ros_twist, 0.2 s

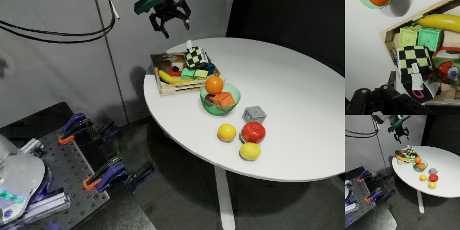R 660 135 225, 36 -31 -88, -48 75 -46, 88. Camera 155 -377 509, 47 51 -72, 74 -68 1

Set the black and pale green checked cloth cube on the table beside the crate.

twist: {linear: {x: 0.041, y: 0.007, z: -0.042}, angular: {x: -0.08, y: -0.03, z: 0.11}}
gripper: {position: 0.088}
